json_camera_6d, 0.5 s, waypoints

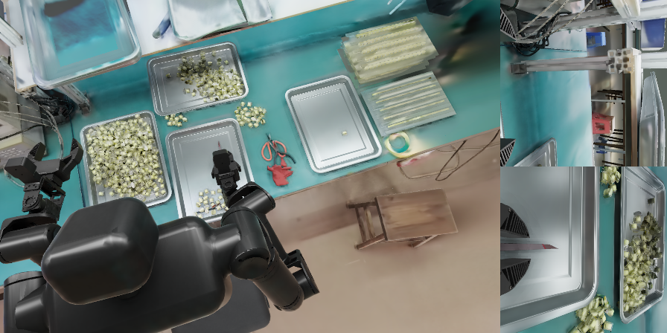R -105 -41 1102, -21 -56 80, 96 -25 7, 23. L -582 -84 895, -13 -83 54, 99 -14 3, 94. Camera 1062, 0 -29 -96
{"right": {"position": [-0.105, -0.041, 1.102], "rotation": [-0.165, -0.789, -0.592, 0.964, -0.255, 0.071], "gripper": 0.023}, "left": {"position": [-0.582, -0.084, 0.895], "rotation": [-0.051, -0.534, -0.844, 0.990, -0.136, 0.026], "gripper": 0.094}}

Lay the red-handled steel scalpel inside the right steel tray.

{"right": {"position": [-0.105, -0.041, 1.102], "rotation": [-0.167, -0.790, -0.589, 0.964, -0.256, 0.070], "gripper": 0.000}, "left": {"position": [-0.582, -0.084, 0.895], "rotation": [-0.051, -0.534, -0.844, 0.990, -0.136, 0.026], "gripper": 0.094}}
